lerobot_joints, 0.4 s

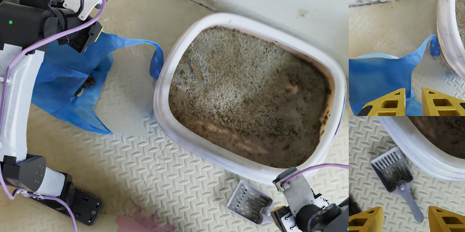R joints -29 70 68 -87 -23 -84, 191 -263 192, 22 33 -92, 82 -58 -1, 39. L joints 13 90 110 -80 14 23, 347 266 313, 51 -13 -85, -24 -97 0, 11. Camera 39 -65 1136, 24 11 -97, 41 -91 0
{"right_j1.pos": -29.4, "right_j2.pos": 69.6, "right_j3.pos": 68.0, "right_j4.pos": -86.5, "right_j5.pos": -23.4, "right_j6.pos": -83.7, "right_grip.pos": 42, "left_j1.pos": 12.6, "left_j2.pos": 90.3, "left_j3.pos": 109.6, "left_j4.pos": -80.5, "left_j5.pos": 13.8, "left_j6.pos": 22.7, "left_grip.pos": 12}

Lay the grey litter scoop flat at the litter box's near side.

{"right_j1.pos": -29.4, "right_j2.pos": 69.6, "right_j3.pos": 68.0, "right_j4.pos": -86.6, "right_j5.pos": -23.4, "right_j6.pos": -83.4, "right_grip.pos": 48, "left_j1.pos": 12.6, "left_j2.pos": 90.3, "left_j3.pos": 109.6, "left_j4.pos": -80.5, "left_j5.pos": 13.8, "left_j6.pos": 22.7, "left_grip.pos": 16}
